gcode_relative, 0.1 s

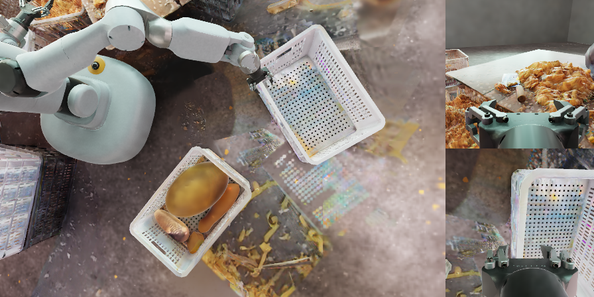R 249 -857 338, -13 -34 -93, 72 -68 15, 60. L 416 201 438, 95 -15 -28, -15 -99 0, 102. Camera -41 -905 1438, -1 14 -99, 26 -96 -14

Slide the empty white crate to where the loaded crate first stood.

T1 G91 G1 X-0.9 Y-0.2 Z-1.8 A0.0 B0.0 C0.0 S61.0
